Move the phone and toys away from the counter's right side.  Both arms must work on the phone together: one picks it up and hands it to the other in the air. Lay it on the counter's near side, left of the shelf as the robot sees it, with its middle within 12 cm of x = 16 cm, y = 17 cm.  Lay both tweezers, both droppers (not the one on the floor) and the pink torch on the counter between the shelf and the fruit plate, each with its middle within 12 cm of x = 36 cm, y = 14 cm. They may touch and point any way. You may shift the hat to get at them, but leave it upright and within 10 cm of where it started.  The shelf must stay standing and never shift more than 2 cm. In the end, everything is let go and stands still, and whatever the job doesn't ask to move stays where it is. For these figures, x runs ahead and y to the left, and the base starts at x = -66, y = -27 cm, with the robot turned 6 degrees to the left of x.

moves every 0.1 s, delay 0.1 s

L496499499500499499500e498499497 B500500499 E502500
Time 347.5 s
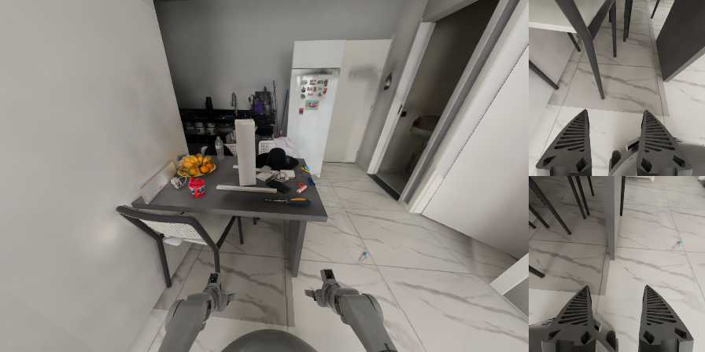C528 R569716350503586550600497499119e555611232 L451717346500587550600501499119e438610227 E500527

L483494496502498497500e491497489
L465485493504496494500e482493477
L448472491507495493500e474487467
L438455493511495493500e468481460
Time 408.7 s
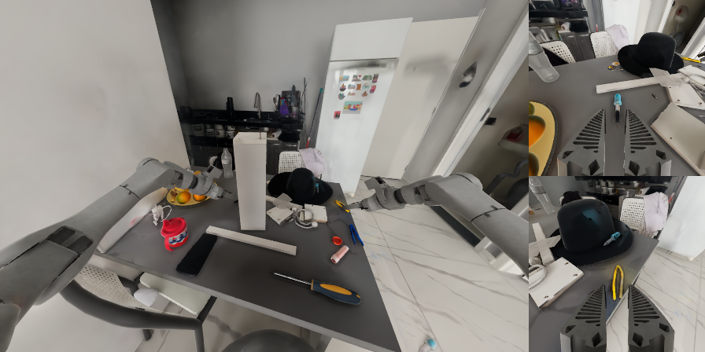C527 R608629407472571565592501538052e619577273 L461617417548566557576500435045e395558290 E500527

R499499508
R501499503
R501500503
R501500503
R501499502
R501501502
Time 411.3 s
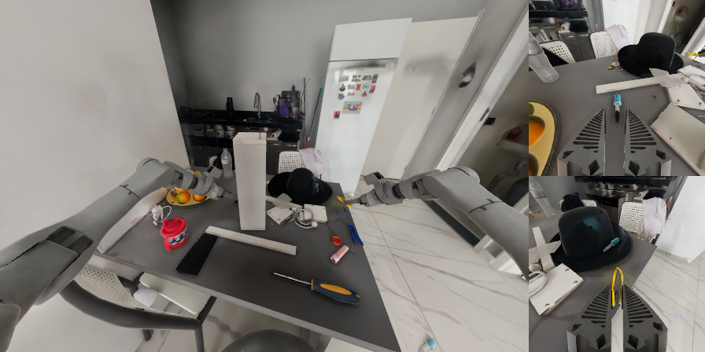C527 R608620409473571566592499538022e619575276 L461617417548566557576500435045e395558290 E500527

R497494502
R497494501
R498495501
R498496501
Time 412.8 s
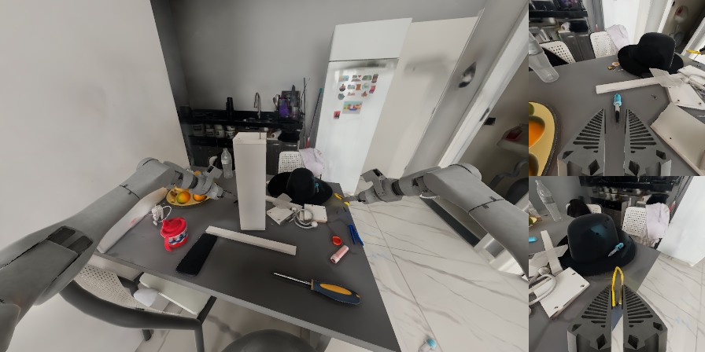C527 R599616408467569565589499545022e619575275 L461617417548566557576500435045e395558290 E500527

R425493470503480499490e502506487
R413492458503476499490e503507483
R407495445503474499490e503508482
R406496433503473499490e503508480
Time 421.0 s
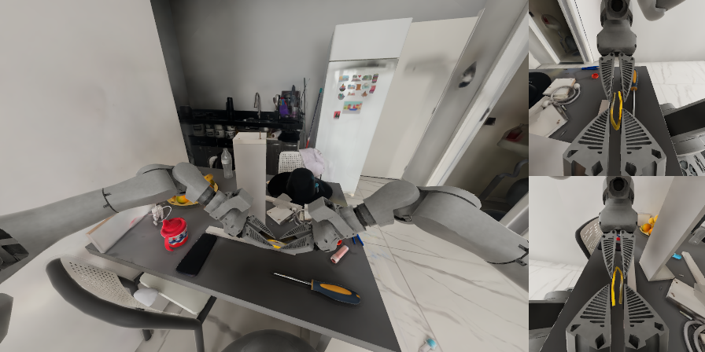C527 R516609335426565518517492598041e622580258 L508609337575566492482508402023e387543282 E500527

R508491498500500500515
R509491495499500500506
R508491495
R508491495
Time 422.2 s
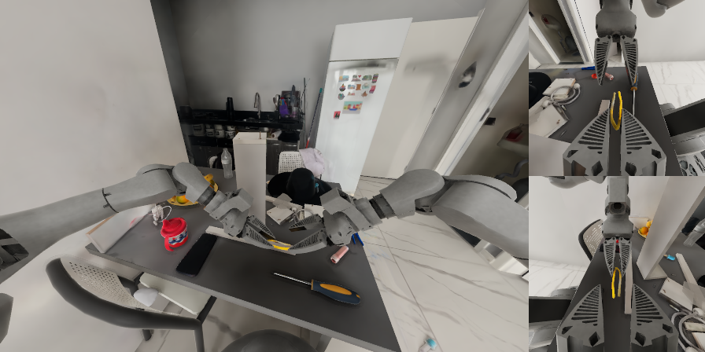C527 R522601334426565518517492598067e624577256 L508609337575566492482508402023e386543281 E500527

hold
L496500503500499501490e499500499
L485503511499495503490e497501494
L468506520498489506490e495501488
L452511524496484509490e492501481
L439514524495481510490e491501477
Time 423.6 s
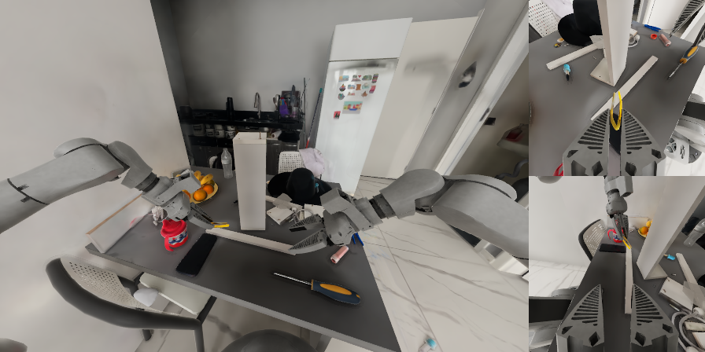C527 R522601334426565518517492598067e624577256 L450608357546585524545501410023e380539262 E500527

L497503497
hold
hold
hold
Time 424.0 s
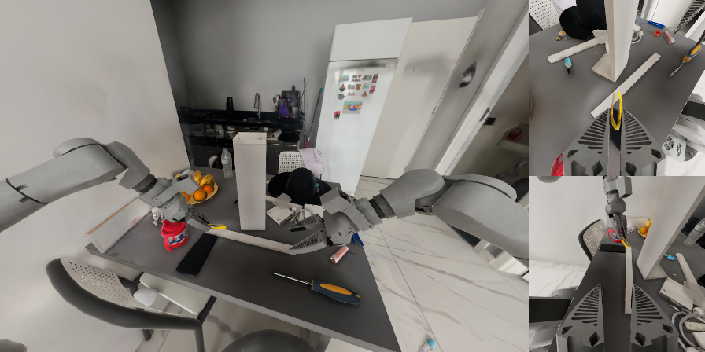C527 R522601334426565518517492598067e624577256 L448609356545586523547500412023e380539262 E500527

L500499506501499499490e500503500
L501500523504496496490e501509504
L502501545507492493490e503517510
L506503560509489490490e506524516
L507503574510486489490e509529522
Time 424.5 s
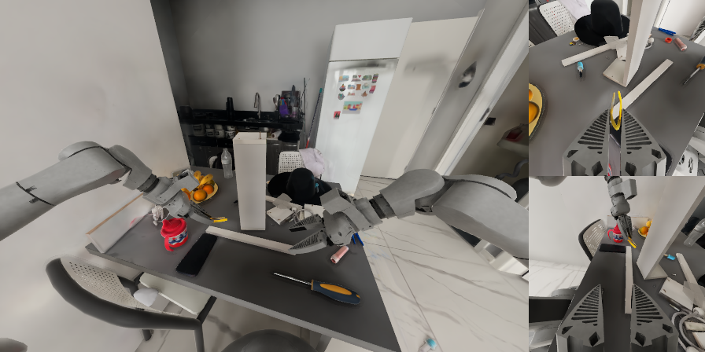C527 R522601334426565518517492598067e624577256 L448610372547581536556504417023e382545265 E500527

L507505580510484488490e513531527
L509505582510483488490e517531530
L510509578508482489490e521528532
L512512571506483491490e523524533
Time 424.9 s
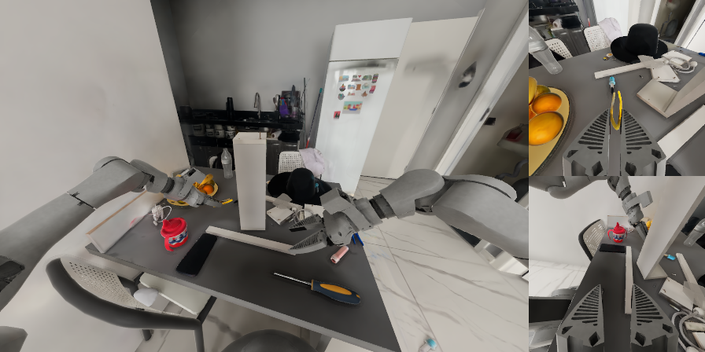C527 R522601334426565518517492598067e624577256 L448615404546568557576504435023e388556276 E500527

L512512562504485493490e524520532
L513510550503488494490e522515527
L513508536502491495490e518510520
L510504521502495497490e511506512
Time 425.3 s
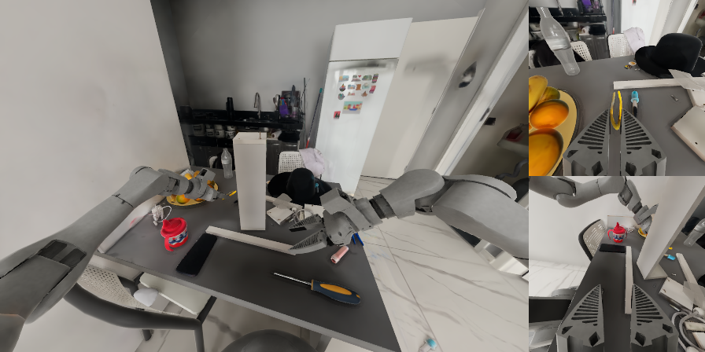C527 R522601334426565518517492598067e624577256 L450620422539563567586501449023e395562285 E500527

L507500509e505503505
L504500502
L503500501
L502500501
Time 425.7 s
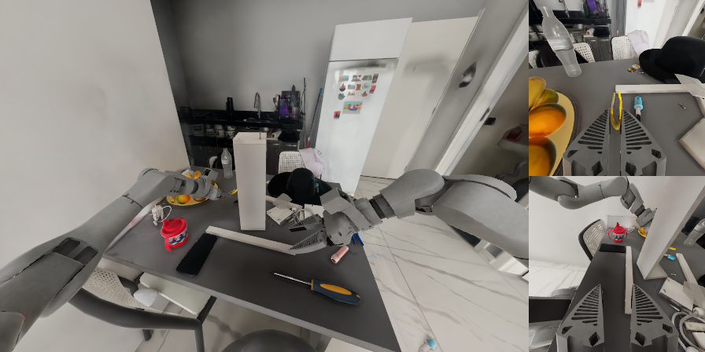C527 R522601334426565518517492598067e624577256 L452621426538562569587501451023e397563288 E500527

L502500501
L502500501
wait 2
L501508500e502503500
L502522501e504508500
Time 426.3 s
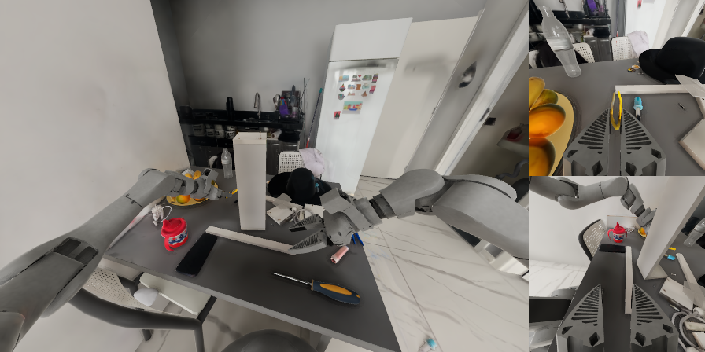C527 R522601334426565518517492598067e624577256 L452621426538561569587500451023e397564288 E500527

L501528499e505509499
L500519498e503506499
L499507499
L499503499
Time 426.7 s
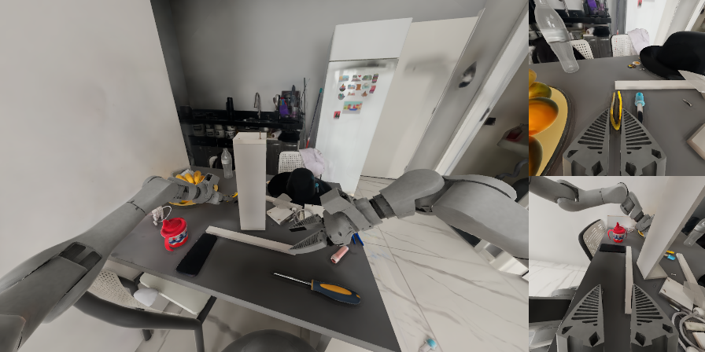C527 R522601334426565518517492598067e624577256 L453627427538561569588500452023e398566288 E500527

L499503499
L499503499
L499503499
L500502499
hold
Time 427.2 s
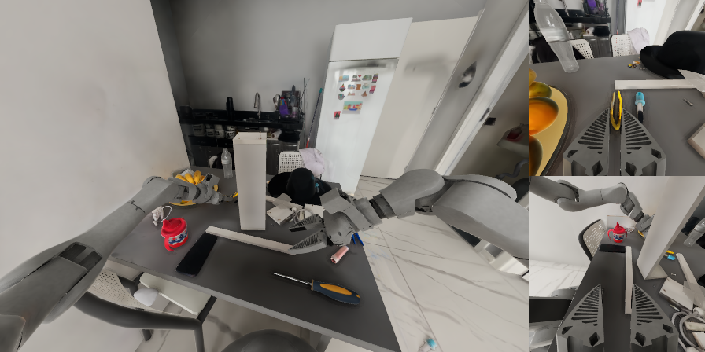C527 R522601334426565518517492598067e624577256 L453627427538561569587500452023e398566288 E500527

hold
L500500499499500500524
L500500499499500500524
L498494497500499500522
L497488495
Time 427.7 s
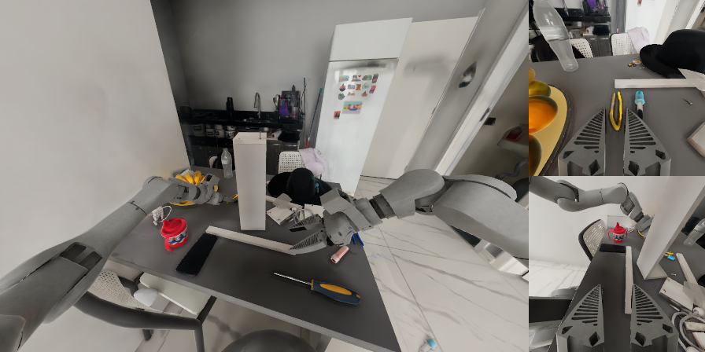C527 R522601334426565518517492598067e624577256 L453627426538561569587501452045e398566287 E500527

L496487493
L496489493
L495487494
L495487493
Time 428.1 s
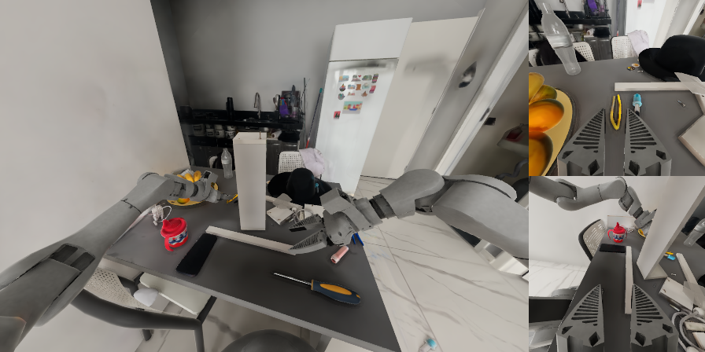C527 R522601334426565518517492598067e624577256 L452621424538561569588501452045e396565285 E500527

L495487493
L497492495
L498497498
hold
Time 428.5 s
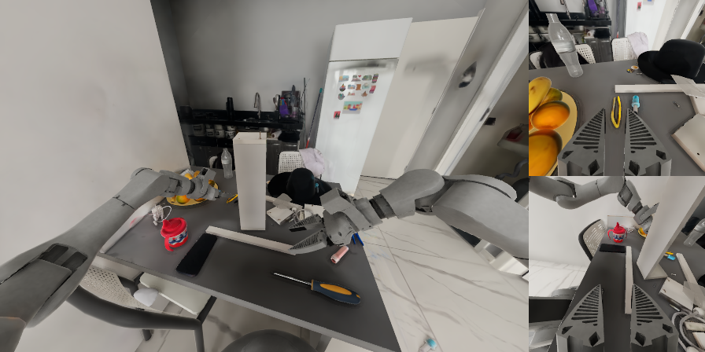C527 R522601334426565518517492598067e624577256 L451618422538561569588501452045e395564284 E500527

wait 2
R500500501e500500500
R499499504500502501500e500501499
R498498508501504502500e500502496
R498498512502506504500e499503492
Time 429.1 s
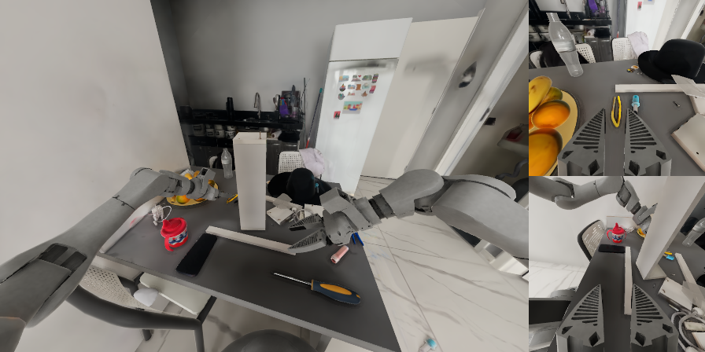C527 R522600336426564521520491598067e624578255 L451618422538561569588500452045e395564284 E500527

R498497515502508505500e499505489
R498496516502509506500e498506488
R500495520502511506500e498506486
R503496522502513507500e498506483
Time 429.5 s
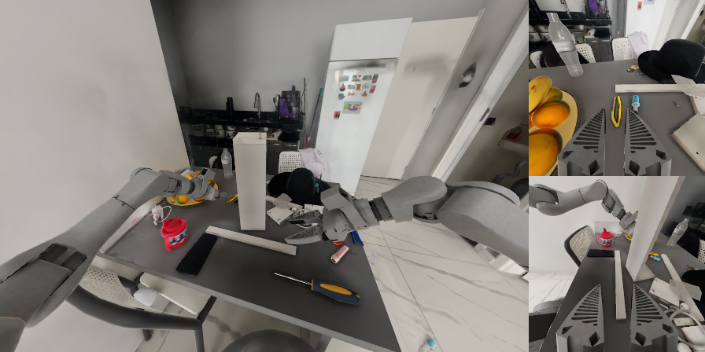C527 R522599342425559531532490594067e624579252 L451618422538561569588500452045e394564284 E500527

R509496524502515507500e498506480
R514499524501517507500e498506478
R519500525500518507500e497505477
R525502524500519507500e497505476
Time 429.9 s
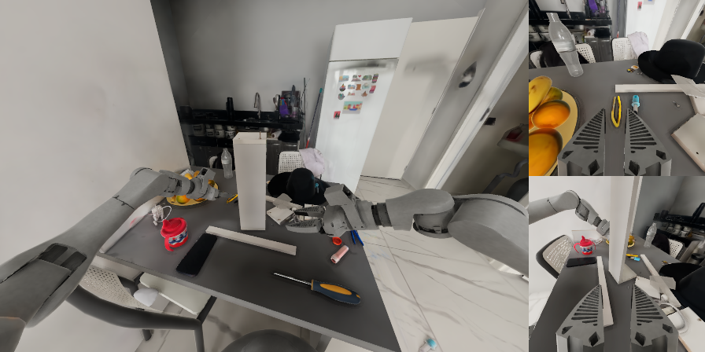C527 R527597354430551550554492584067e623581245 L451618422538561569588500452045e394564284 E500527

R532505523499521506500e497504474
R539509520498522505500e497502473
R545512516498522504500e498500473
R549515512497522503500e498499473
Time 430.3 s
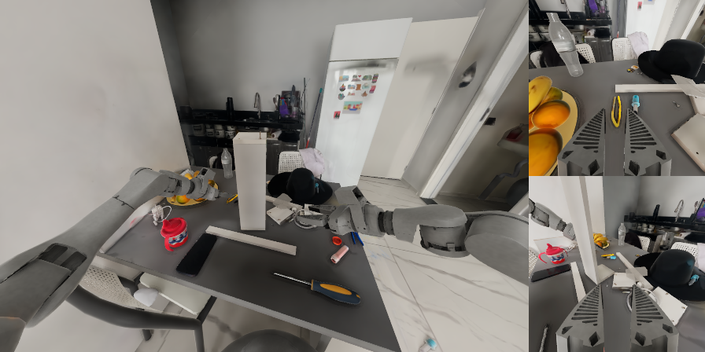C527 R542599364445547569577497564067e622582236 L451618422538561569588500452045e394564284 E500527

R552519506495522502500e498498475
R555520502495522501500e497497476
R556521496495521501500e497497475
R554521491494520500500e498495476
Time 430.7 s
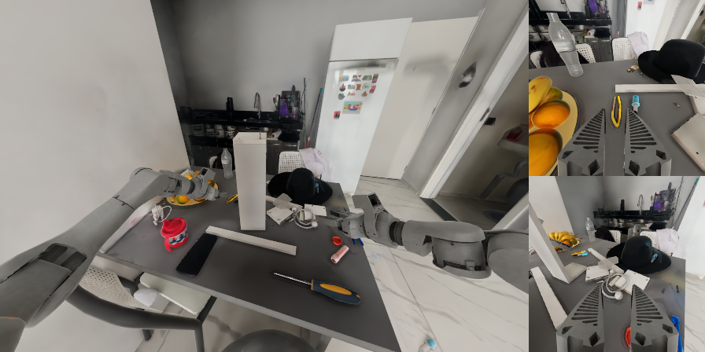C527 R567606367471551581594502533067e621581225 L451618422538561569588500452045e394564284 E500527

R552521488494519499500e498494479
R549519486495517498500e498494481
R544518483495515499500e498495482
R537516483495513499500e498495485
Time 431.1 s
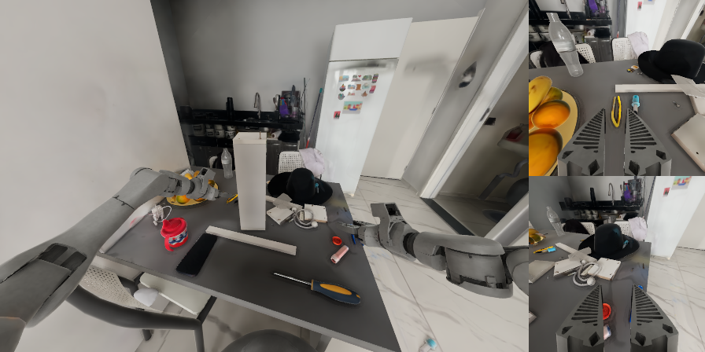C527 R585614362490557582599502511067e621580219 L451618422538561569588500452045e394564284 E500527

R530512485496510499500e499495489
R522507489497507499500e500496492
R513504493498504499500e500498495
R505501498e500499497
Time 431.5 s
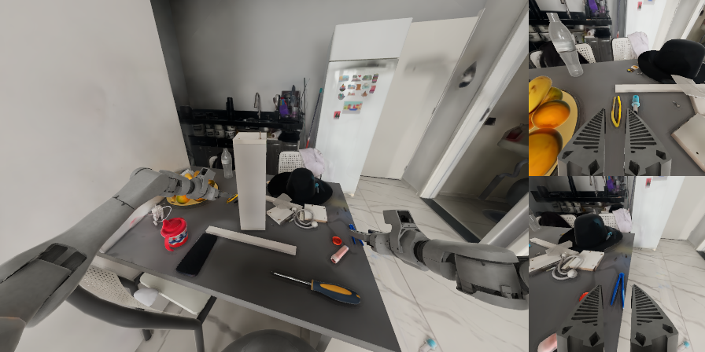C527 R596618357502561579600500498067e620578215 L451618422538561569588500452045e394564284 E500527

R502500499
hold
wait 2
R499510505499500501500e501501505
R499530515497500501500e505502518
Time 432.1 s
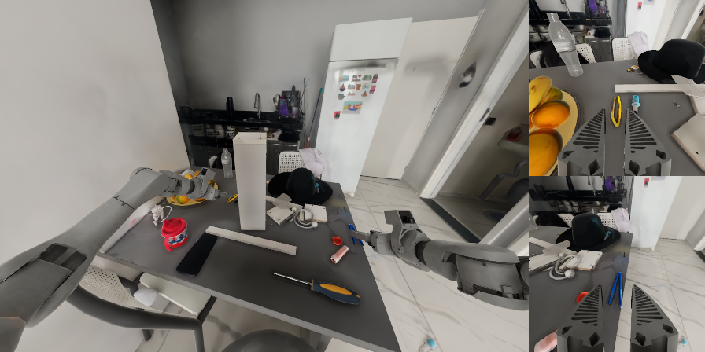C527 R597619357502562578600500497067e620578215 L451618422538561569588500452045e394564284 E500527

R502533520497500500500e507501523
R505512516e505500516
R503498509
R503504506e501501506
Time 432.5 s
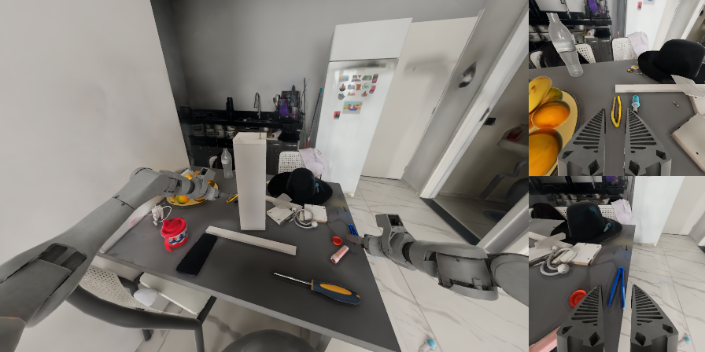C527 R596628360501565576600501498067e622578219 L451618422538561569588500452045e394564284 E500527

R503500506
R502499503
R502499503
R501499503
R501499502
R501499502
R501499502
hold
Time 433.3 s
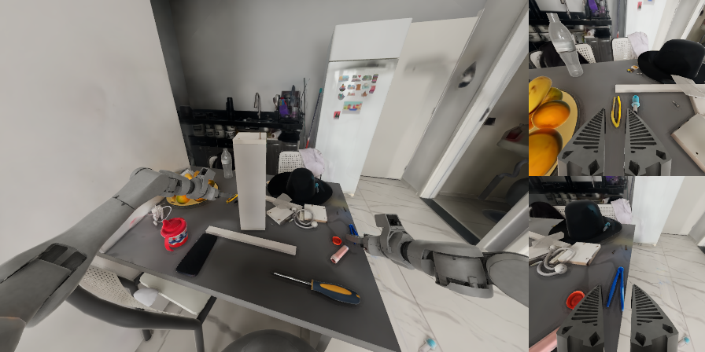C527 R597628362502565576600500498067e622578220 L451618422538561569588500452045e394564284 E500527

hold
R500500500500501500460
R500501500500500500460
R499500501500500500460
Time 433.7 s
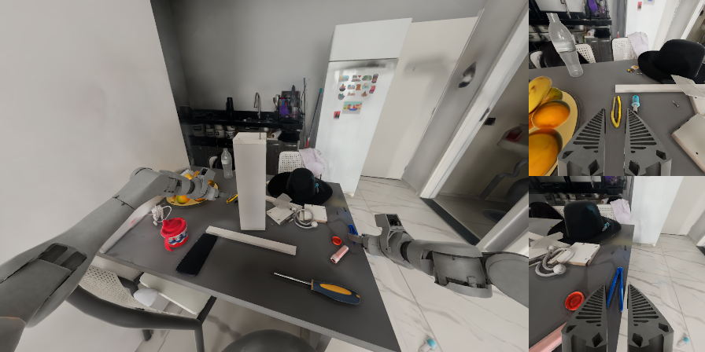C527 R597628362502565576600500497030e622578220 L451618422538561569588500452045e394564284 E500527

R500500500500500500471
R501500500500500500472
R500501500500500500472
R500495500
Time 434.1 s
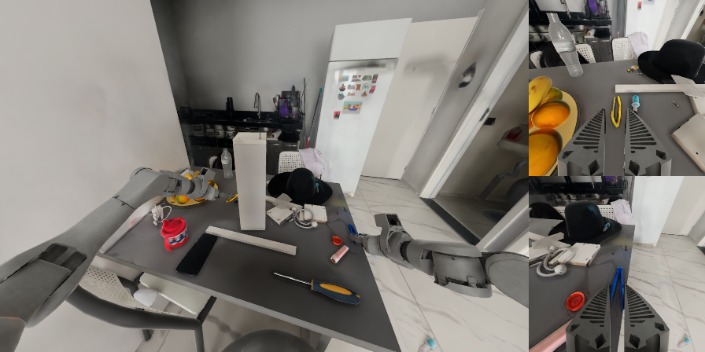C527 R597628362502564576600500497030e622578221 L451618422538561569588500452045e394564284 E500527

R501488500
R499485500
R499486499
R499485500
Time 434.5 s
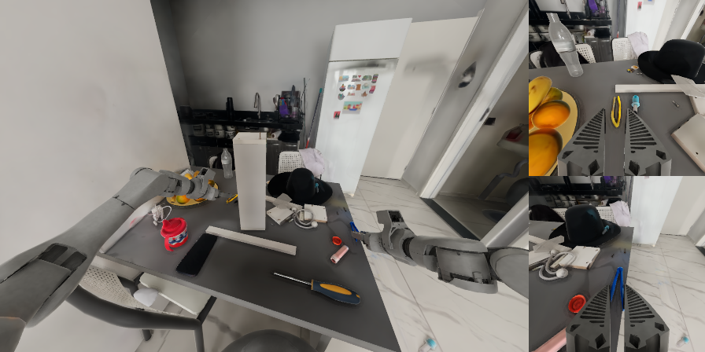C527 R597624362502564576600500497030e623578221 L451618422538561569588500452045e394564284 E500527

R499485500
R499487500
R499493500
R499497500
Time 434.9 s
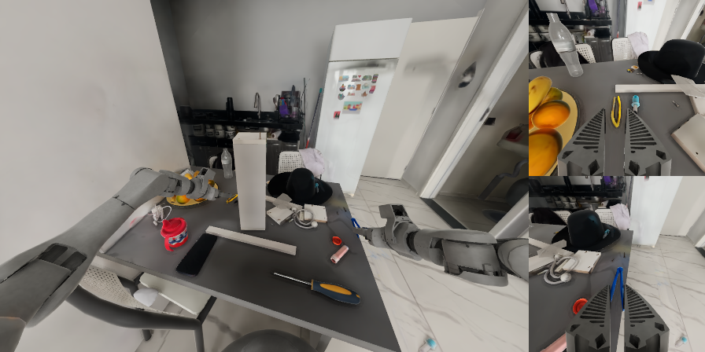C527 R597619362502564576600500497030e624577223 L451618422538561569588500452045e394564284 E500527

hold
hold
hold
hold
hold
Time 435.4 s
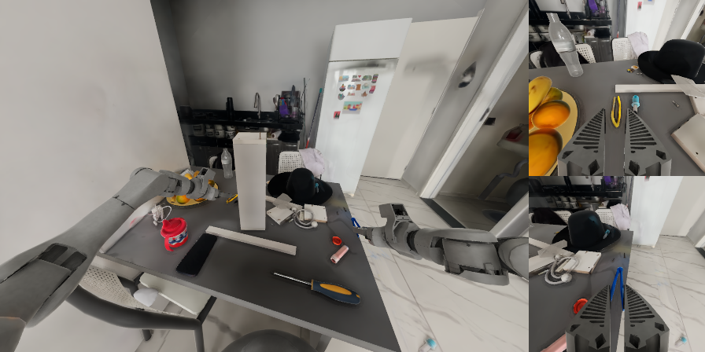C527 R597619362502564576600500497030e624577223 L451618422538561569588500452045e394564284 E500527

hold
hold
R499499501e501500501
R495496505502498500490e501500502
R491490511504496501490e500500501
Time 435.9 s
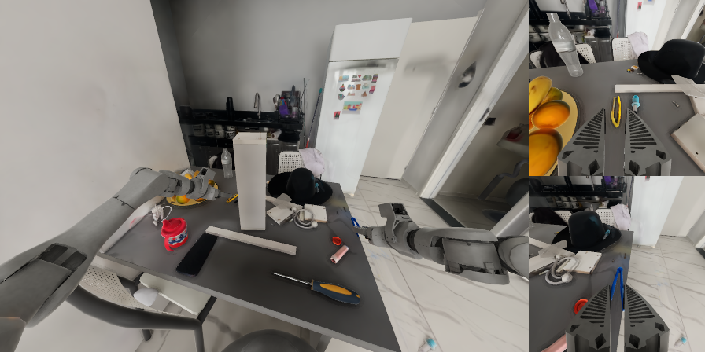C527 R596618362502564577600500498030e624577224 L451618422538561569588500452045e394564284 E500527

R486485516506494501490e500500501
R483478520509492500490e500500502
R478474521510490500490e500500501
R471471520511488500490e500500501
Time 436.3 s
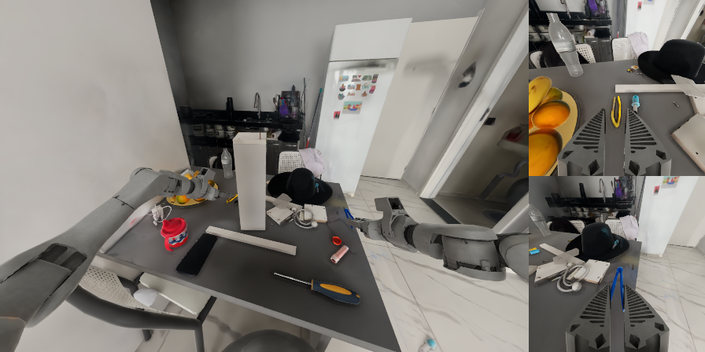C527 R590611369494557582600500508030e624576224 L451618422538561569588500452045e394564284 E500527

R466467519512486499490e500500501
R460468514512483498490e500500501
R456468509512481497490e500500501
R453470502512479495490e500500501
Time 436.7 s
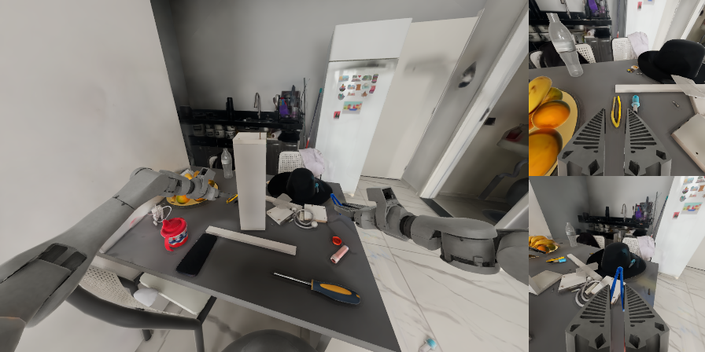C527 R576598375476543587595494529030e624576225 L451618422538561569588500452045e394564284 E500527

R452474495511478494490e500500502
R451481488509477492490e500500503
R452488481508477490490e501500503
R455494475507476489490e501500503
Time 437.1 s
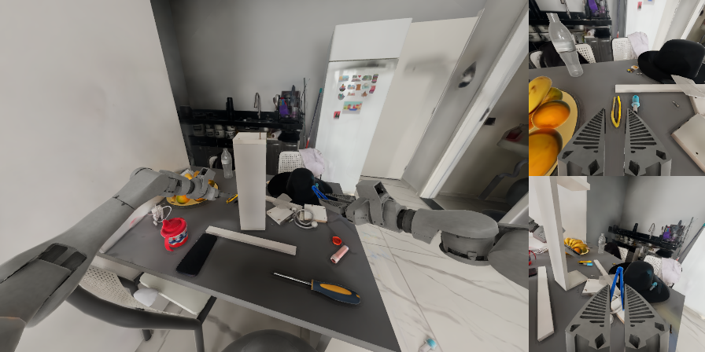C527 R557588372453535581580478556030e625576226 L451618422538561569588500452045e394564284 E500527

R459503470505476487490e500500502
R467511467504478486490e500500503
R474517466503480486490e500500501
R480522465501481485490e500500502
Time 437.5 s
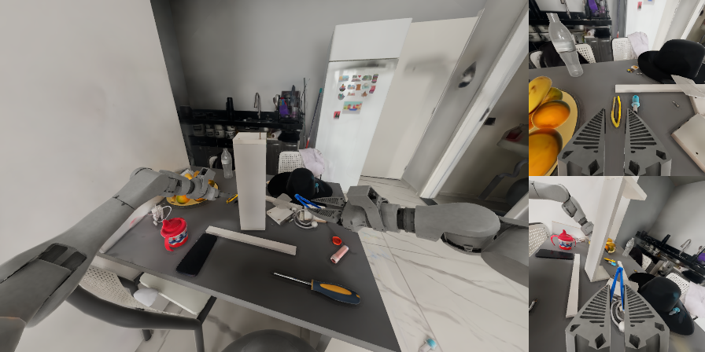C527 R543590360436540566553461575030e625576227 L451618422538561569588500452045e394564284 E500527

R486526465499483485490e500500502
R492525469499485487490e500500502
R497523474499487488490e500500501
R500520479499490490490e500500502
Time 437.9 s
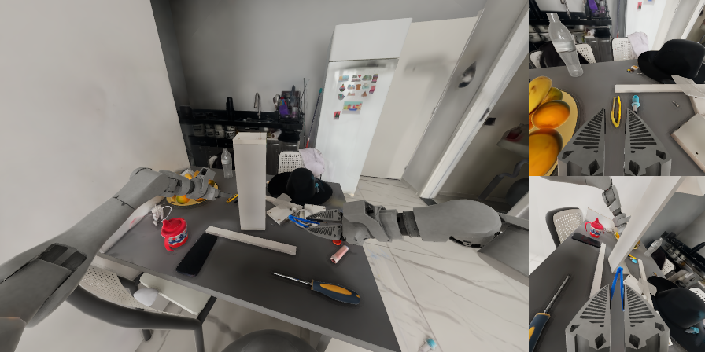C527 R538599347433554550526453584030e625576227 L451618422538561569588500452045e394564284 E500527

R502515485499493493490e500500501
R501510490499496496490e500500500
R500506496e500500500
R500504498
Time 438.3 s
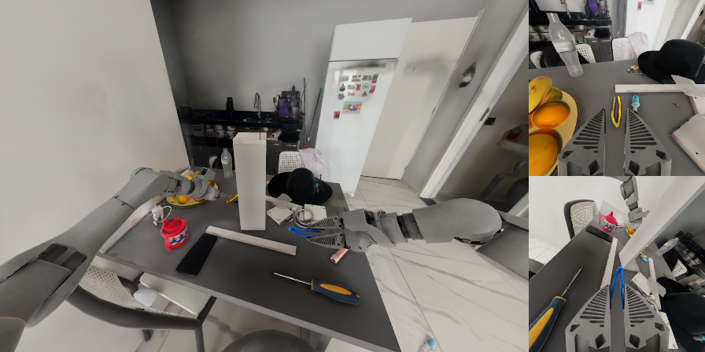C527 R539604342434560545515452587030e625576228 L451618422538561569588500452045e394564284 E500527

R499504498
R499503498
R499503498
R499503498
R499503498
R499502499
hold
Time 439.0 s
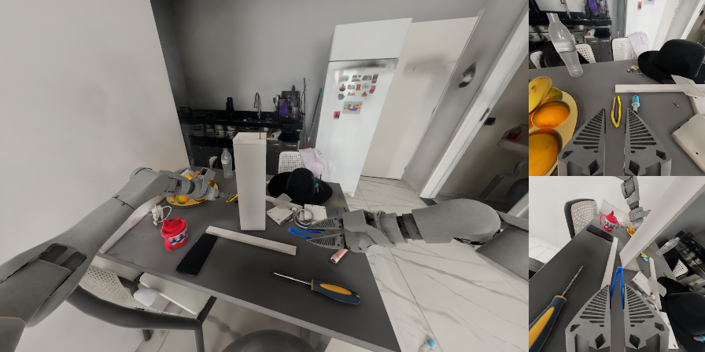C527 R539604342434560544515452587030e625576228 L451618422538561569588500452045e394564284 E500527

hold
L500499496500502501500e498499498
L501495485501505502500e494499490
L501491470501509504500e488499479
L503493452501513506500e483498470
L505494437500517509500e480494463
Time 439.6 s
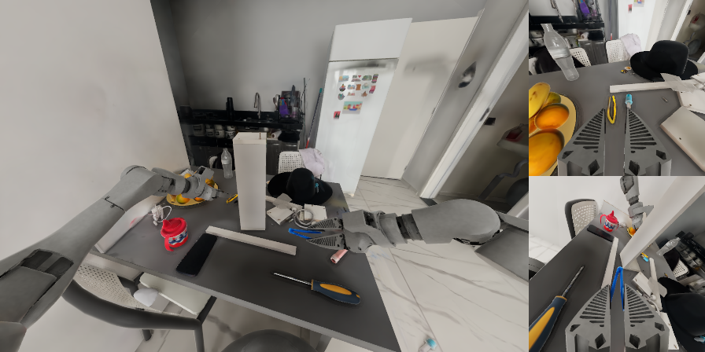C527 R539604342434561544514452587030e625576228 L452613414542561567583504444045e391563278 E500527

L508499422499521513500e480489460
L511503412497523516500e481483460
L513510404495524519500e484478463
L512513403494523520500e487475468
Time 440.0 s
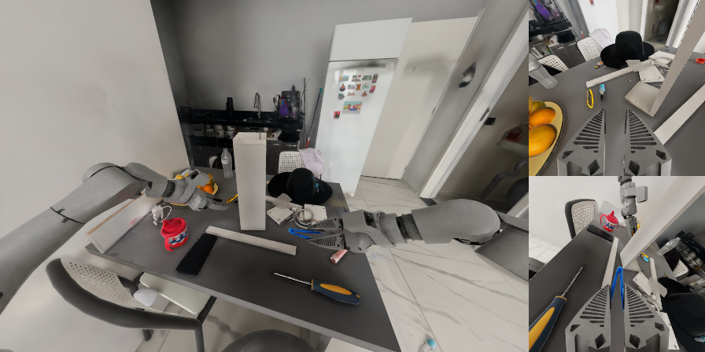C527 R539604342434561544514452587030e625576228 L457608379549571551557519420045e383556262 E500527

L511516407493522519500e490474473
L508519417492519517500e493476480
L504516434494515514500e496481487
L501511459496509509500e498489492
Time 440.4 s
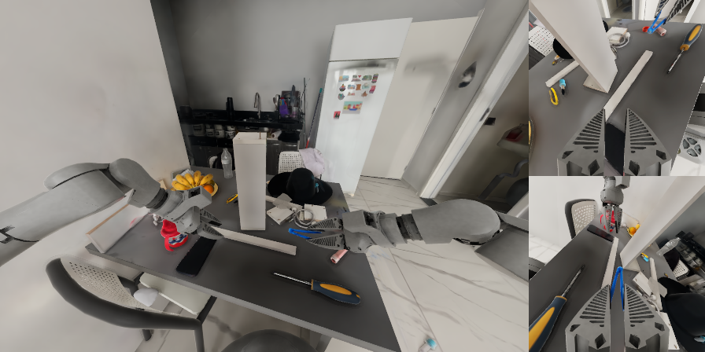C527 R539604342434561544514452587030e625576228 L460612350543584534531522407045e380548254 E500527

L500508481497504504500e499495498
L499503496
L499502500
hold
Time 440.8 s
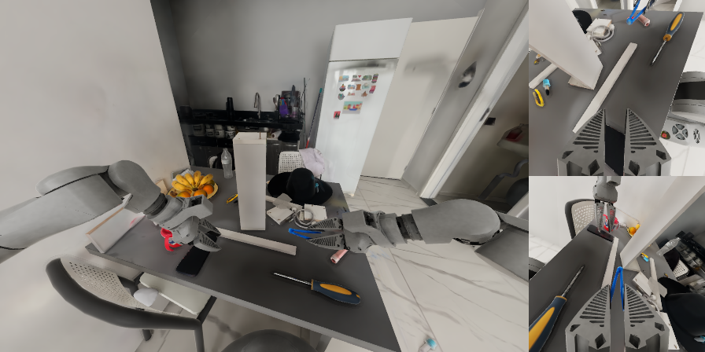C527 R539604342434561544514452587030e625576228 L461614342540587529524520405045e379546252 E500527

hold
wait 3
L502500501501501500500e500502500
L510499504502503498500e501504503
L523499506503507496500e502506509
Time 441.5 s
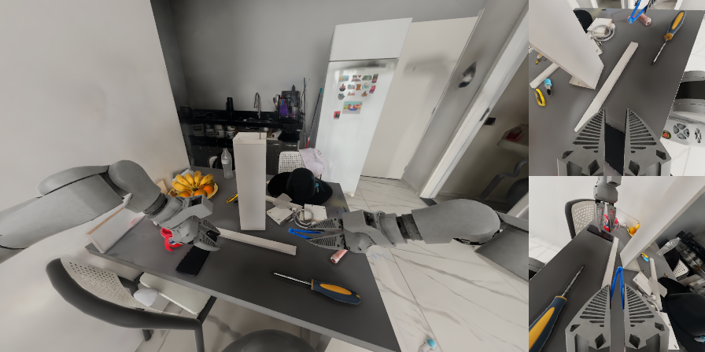C527 R539604342434561544514452587030e625576228 L461614343540587529523521405045e380546253 E500527

L533496511505510495500e503506515
L543490514506512493500e504507520
L552485515508514492500e505507524
L558480515509516491500e506505526
